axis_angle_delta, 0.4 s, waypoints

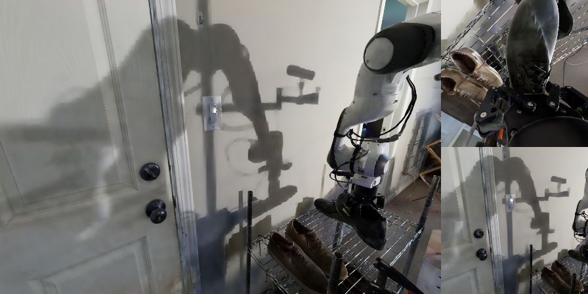R 330 -312 -37, 0 1 -100, -69 -72 -1, 83. Camera 141 554 476, 80 -55 -27, -57 -82 -4

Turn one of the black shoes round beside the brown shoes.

position: 0.0 -0.4 -0.4; rotation: -0.01 0.01 1.00 25.3; gripper: 4.3
